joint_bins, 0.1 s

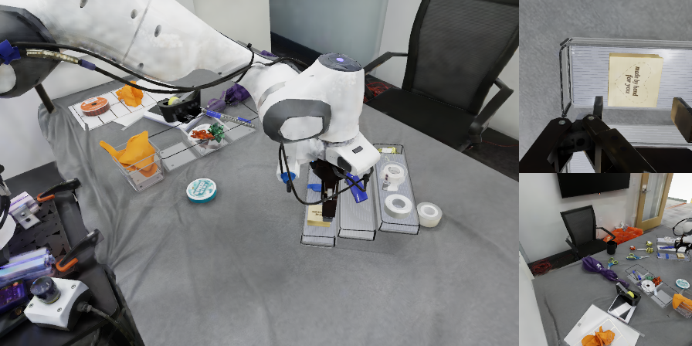R joints -35 60 7 -70 -9 130 18, 656 -378 53, 2 -1 -100, 71 70 0, 67. Camera 265 -723 632, 39 62 -68, 81 -58 -6

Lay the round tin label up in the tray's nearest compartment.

128 117 128 113 128 132 129 200
